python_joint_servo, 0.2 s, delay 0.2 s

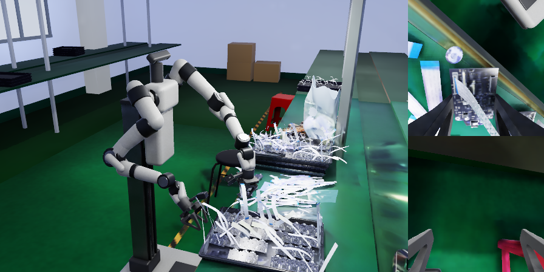R joints 48 28 16 -137 6 36 -3, 379 -306 -52, 75 -12 -65, 3 -98 21, 89. L joints -54 -10 -73 -47 -28 4 -72, 515 -98 16, -5 5 -100, -68 73 7, 40. Torso joints 695. Base. Camera 873 -1574 846, -34 88 -34, 93 36 0
right.servo_j([0.840, 0.492, 0.275, -2.389, 0.098, 0.629, -0.054])
right.gripper.move(0.089)
left.servo_j([-0.934, -0.173, -1.280, -0.821, -0.497, 0.076, -1.255])
left.gripper.move(0.040)
torso.move(0.695)
base.move(0.000, 0.000, 0.000)

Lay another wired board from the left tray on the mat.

left.servo_j([-0.931, -0.174, -1.280, -0.820, -0.497, 0.080, -1.244])
left.gripper.move(0.055)
